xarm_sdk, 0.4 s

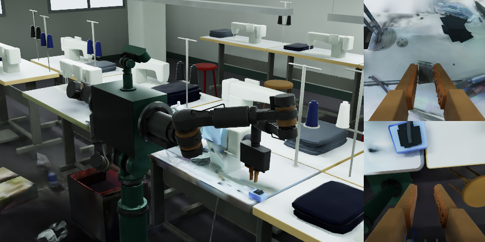R 329 -432 130, 1 0 -100, -9 -100 0, 17. L 428 224 58, 70 -8 -71, -4 -100 7, 15. Camera -1000 -1555 982, 61 72 -33, 77 -64 0
right.set_servo_cartesian([328.8, -432.1, 129.9, -179.9, -0.3, -5.1])
right.set_gripper_position(205)
left.set_servo_cartesian([427.7, 223.9, 57.6, 174.3, -44.8, 1.5])
left.set_gripper_position(173)

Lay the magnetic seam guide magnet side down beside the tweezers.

right.set_gripper_position(199)
left.set_servo_cartesian([435.9, 234.5, 40.1, 178.3, -35.1, -4.0])
left.set_gripper_position(98)
